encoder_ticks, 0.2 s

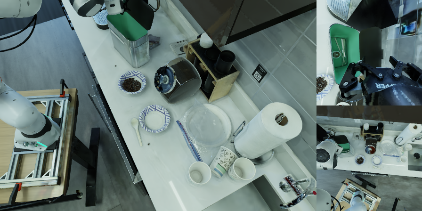R joints 55 -1 -9 -123 25 166 73, 489 496 324, 39 59 -70, 61 40 68, 84. Camera 544 -410 988, 3 46 -89, 100 -6 0
2672,2038,1949,648,2335,3939,2881,84

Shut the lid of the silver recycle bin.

2674,2043,1951,648,2321,3962,2877,84
